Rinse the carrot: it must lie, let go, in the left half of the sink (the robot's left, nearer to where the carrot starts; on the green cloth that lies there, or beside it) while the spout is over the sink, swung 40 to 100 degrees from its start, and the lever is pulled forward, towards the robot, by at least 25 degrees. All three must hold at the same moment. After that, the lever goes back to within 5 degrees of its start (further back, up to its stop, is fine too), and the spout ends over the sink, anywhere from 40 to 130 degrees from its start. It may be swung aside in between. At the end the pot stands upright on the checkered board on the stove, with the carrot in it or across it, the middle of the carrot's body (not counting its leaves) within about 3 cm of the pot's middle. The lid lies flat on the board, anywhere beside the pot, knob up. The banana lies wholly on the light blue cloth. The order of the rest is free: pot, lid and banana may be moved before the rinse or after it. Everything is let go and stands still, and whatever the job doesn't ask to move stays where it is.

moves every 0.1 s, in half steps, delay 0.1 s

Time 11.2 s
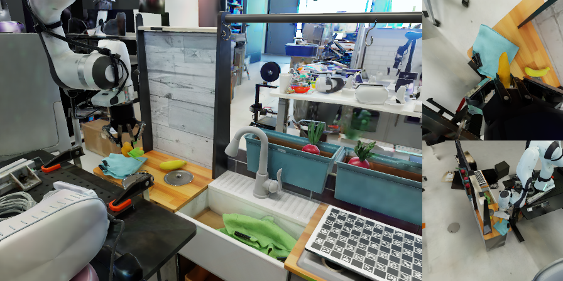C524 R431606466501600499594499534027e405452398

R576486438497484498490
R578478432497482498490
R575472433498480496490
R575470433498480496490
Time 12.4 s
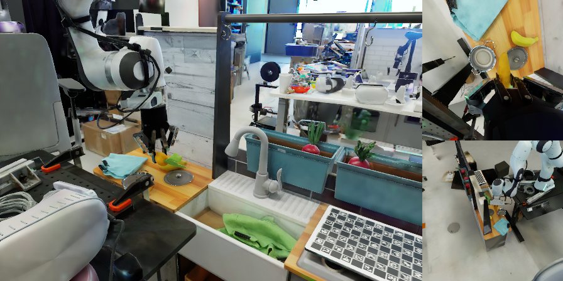C524 R462602443506600493584499554027e417446390

R557478452501482496490
R558476450501482496490e519480472
R561476450502480494490
R566476446502480494490
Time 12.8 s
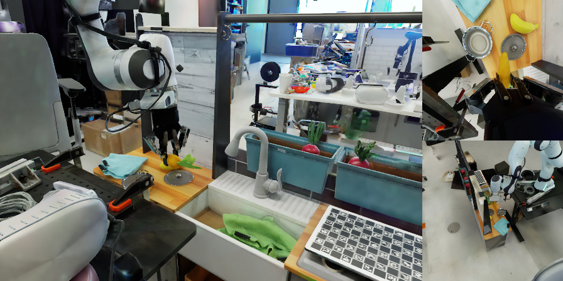C524 R472600435508599491580499560027e421445387

R553480454502484497490
R558478450502484497490
R562478448501482496490
R568476443501478496490
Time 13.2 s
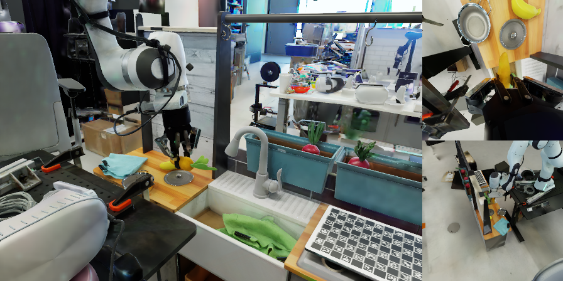C524 R481599428509599491575499566027e424444384

R552478456501482496490
R555480455502482494490
R558482455502482494490
R553496461501482496490
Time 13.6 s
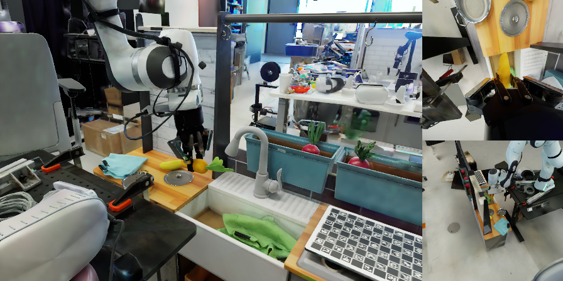C524 R492597420512599490569499572027e428443380

R547512467502484497490
R536542486502488497490
R528572502502492497490
R518570512504494498490
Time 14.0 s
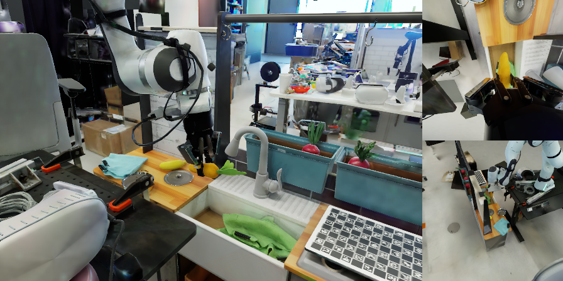C524 R497598414513599490566499575027e431445379

R515586520504494498490
R517594524504496498490e537580535
R519594525504498498490
R521602526504498498490
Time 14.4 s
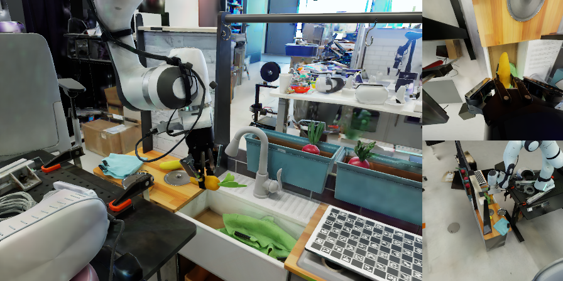C524 R497608415513599489565499576027e434452383

R521608529507498497490
R518602530507498497490
R518606530506500499490
R517608529506500499490
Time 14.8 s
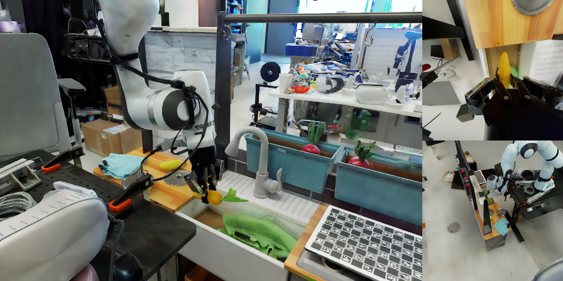C524 R499622416514598489564500577027e438465387

R516600530507500500490
R517594529508502498490
R514582526508502498490
R513570523508502498490
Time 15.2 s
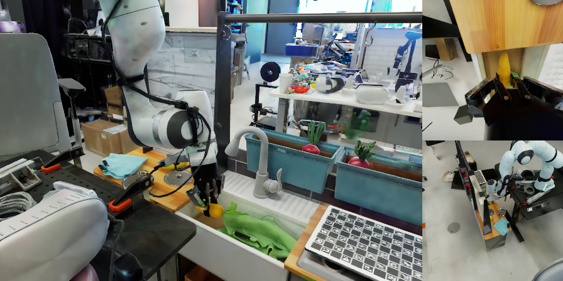C524 R501634418514598489563500577027e440475390

R511554522507504500490
R510546521507504500490
R506540519507504500490
R504538515509504501490
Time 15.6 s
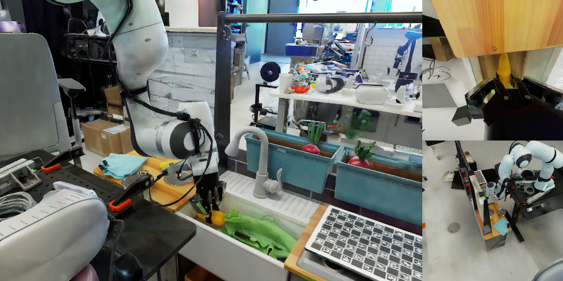C524 R502639419515598489563499578027e441481391

R503536514509504501490
R503534514509506501490
R503530514507504500490
R501528513507504500490
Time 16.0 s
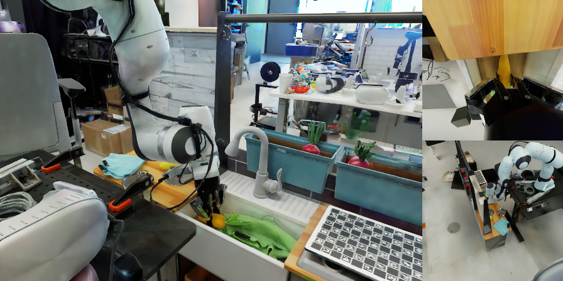C524 R502642419515598489563499578027e441484391

R498522513507504500490
R498518511507504500490
R498514511507506500490
R498512511507506500490
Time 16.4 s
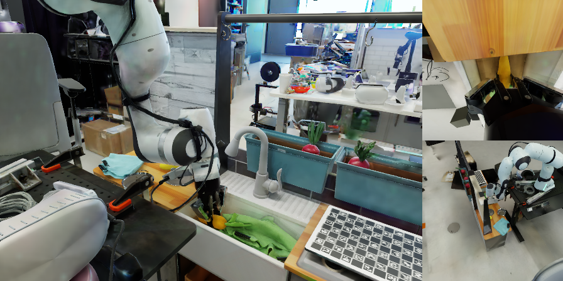C524 R503643420515598489563499578027e442485391

R498512511507506500490
R498512511507504500490
R498510511506504502528
R497510508506504502528
R498508506504504501528
R501506503503502499526
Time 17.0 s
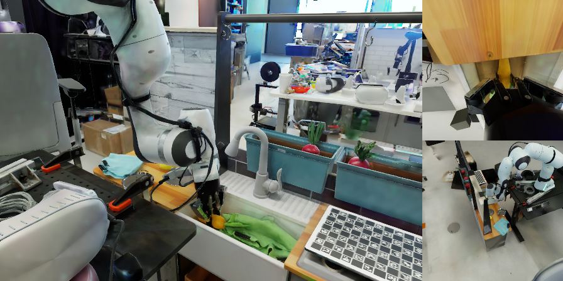C524 R502644421514599491564498577033e442486391

R502502501500500500517
R499500502500500500507
hold
hold
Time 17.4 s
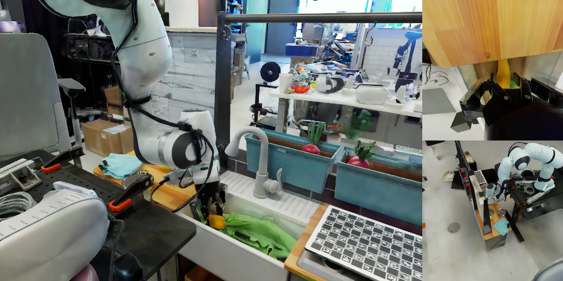C524 R502645421514599492565497576054e443487390

hold
hold
hold
hold
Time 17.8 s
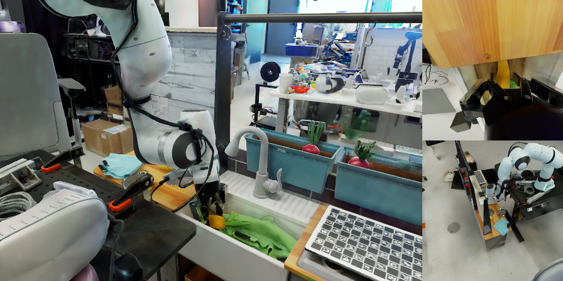C524 R502645421514599492565497576054e443486390

hold
R497478498
R493458495
R485418494
R475384490
R457358499499498502500
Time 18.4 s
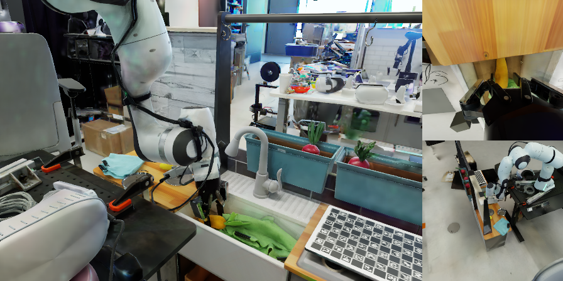C524 R503640422515599493565496576054e442481390

R440346510498494503500
R424366523497480505500
R416392530494466508500
R411422538492456512500
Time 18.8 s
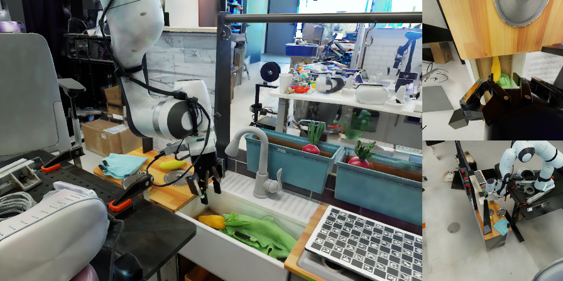C524 R499624427516599496561494579054e439468389

R415444543492452512500
R438462527493462510500
R441470533493462510500
R442472538493458510500
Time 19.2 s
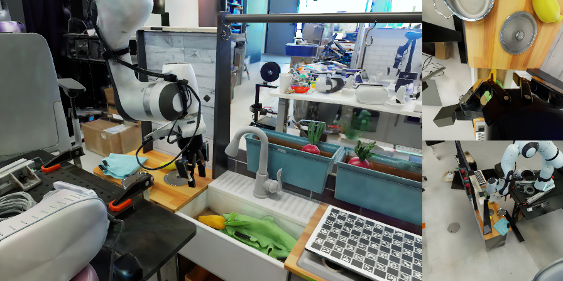C524 R489616436513599498545496589054e435461388

R450474534494464508500
R449472543494460508500e481480504
R449470550494458508500
R457474541493464507500
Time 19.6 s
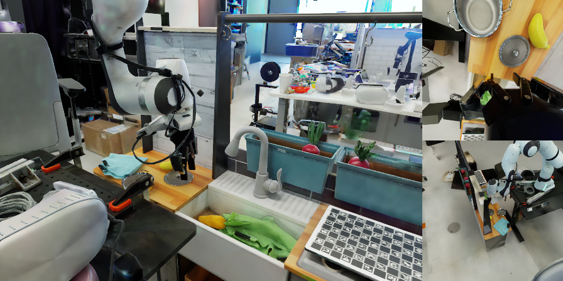C524 R481614444510600500526497597054e434460388

R452474549493462507500
R448474554493458507500
R455476544493462507500
R453476550493460507500
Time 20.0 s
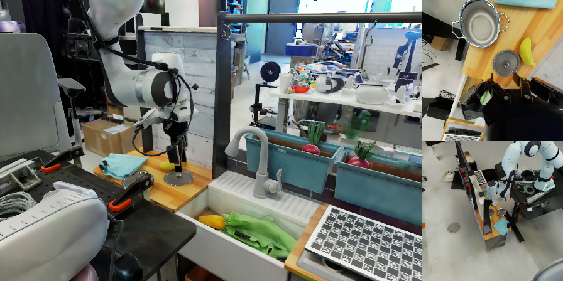C524 R474612453506600502509498600054e433459389

R451476554493456507500
R462480542493462507500
R462484542494460508500
R466488540494456508500
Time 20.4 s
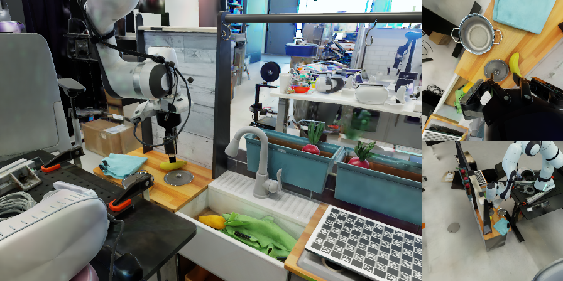C524 R468609461504600502493499600054e432459389

R474494528495464507500
R484510528495476507500
R492526526495484504500
R496534527495488504500
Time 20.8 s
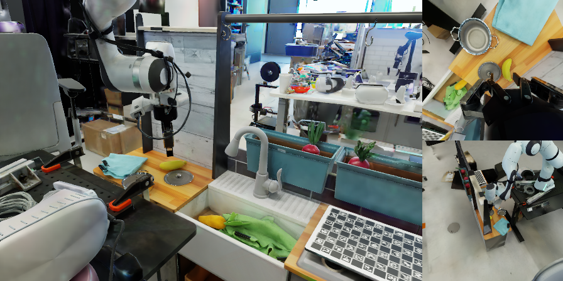C524 R465607467502600502479499598054e432460390

R496536527495490504500
R495532521495492504500
R497528515496494502500
R499526512496494502500
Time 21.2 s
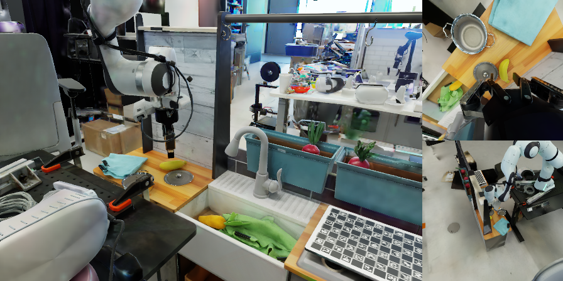C524 R465611470501600502477498597054e433464391

R499524509494494501500
R500526510494494501500
R499526509494494501500
R498522506494494501500
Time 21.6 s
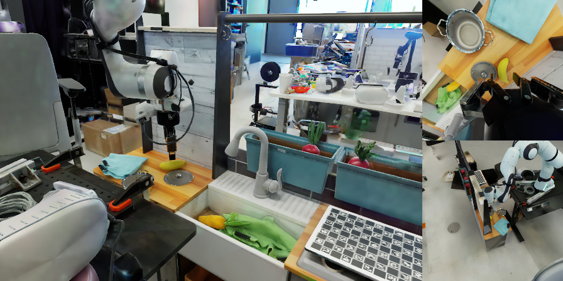C524 R466613471501600502478498597054e434467392

R495516504494492501500
R494512501494492501500
R493508500494492501500
R493508500494494501500
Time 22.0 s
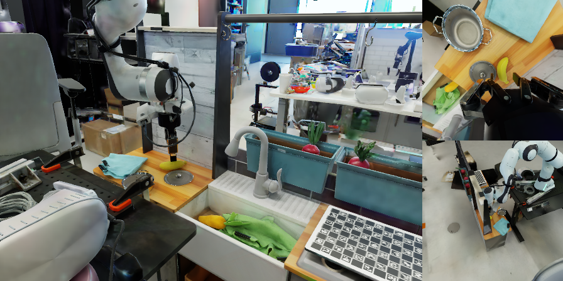C524 R466614472501600503478498597054e434469393

R491508499494494501500
R493506500494494501500
R496506499
hold
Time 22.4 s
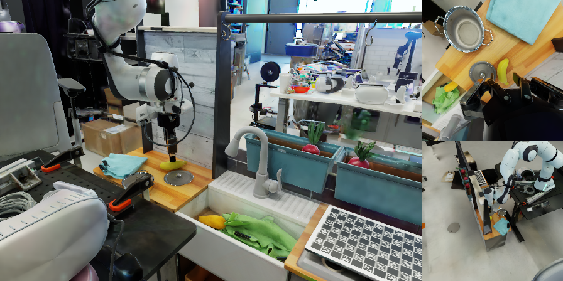C524 R465615472500600500474500597054e434469393

hold
hold
hold
hold
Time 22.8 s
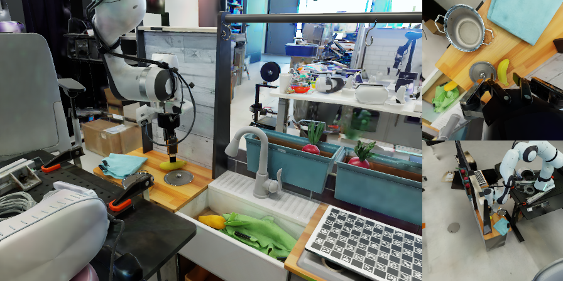C524 R466616472501600500474501597054e433470394

hold
hold
hold
hold
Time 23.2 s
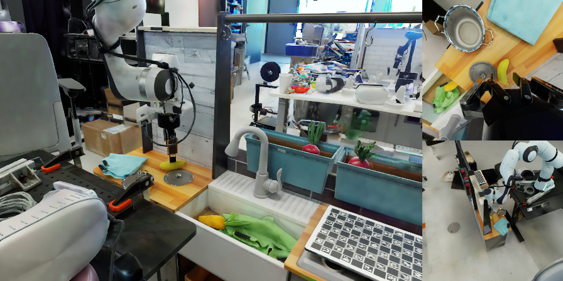C524 R465616472500600500474500597054e433470394

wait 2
R498512499500502500504
R496526499
R496538499
R496546502
R498548506
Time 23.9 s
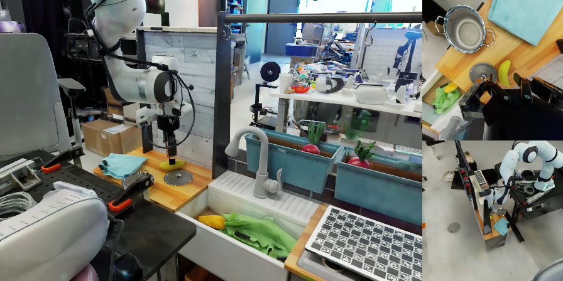C524 R465619470500600498474502597058e433472395

R500544510
R504532512
R504520515506502499500
R504512515507502497500
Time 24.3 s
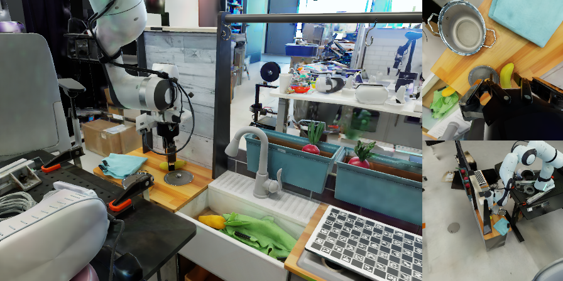C524 R464623470499600497474502597058e433475396

R504508512507502497500
R502506511507502497460
R502506511506502499460
R502506508504502498460
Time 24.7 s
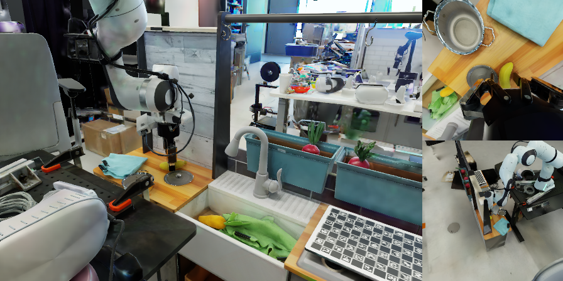C524 R464624471500600499474501597045e433476396

R501506506503502499460
R501500503501502498465
R502494501500502500473
R500476500500502500475
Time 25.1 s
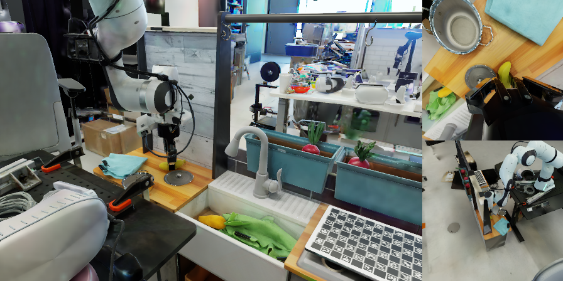C524 R465624472500600500474500597025e433476396

R498456499500502500476
R492430490500502500476
R484404477
R475402466
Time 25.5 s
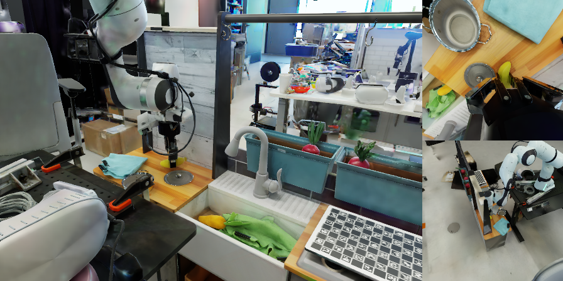C524 R466620473501600501474499597025e433473395

R466410455
R467434456
R469454460495502504490
R477470467
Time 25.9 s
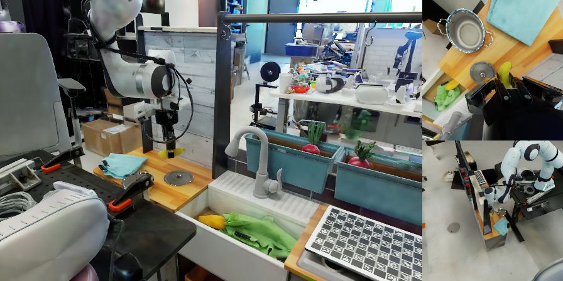C524 R464612471502600501474499597024e432466393

R479478474
R483480479
R485480480
R487480484
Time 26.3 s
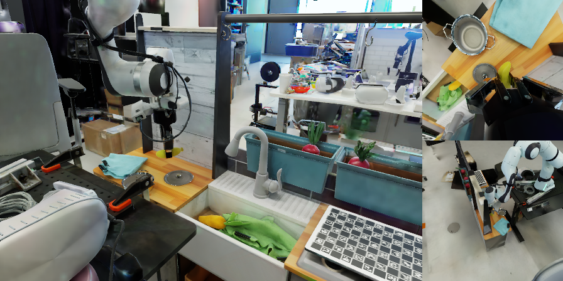C524 R463611469501600500475500597024e431464393

R492482487
R497488491
R499496494
hold
